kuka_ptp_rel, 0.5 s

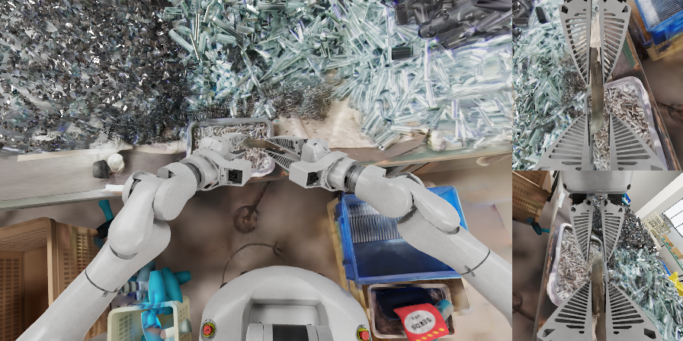R joints -6 -41 -64 -91 2 -8 26, 649 61 89, 49 69 -53, 76 -5 64, 21. L joints 22 48 39 -107 25 24 -52, 652 139 84, 58 -34 -74, -77 6 -64, 34. Camera 360 75 796, 30 3 -95, 3 -100 -2

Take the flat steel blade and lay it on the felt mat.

R: GRIP(19.6)
L: PTP_REL {A1 -0.05, A2 -0.01, A3 0.05, A4 0.14, A5 0.01, A6 -0.16, A7 0.04}
L: GRIP(18.5)
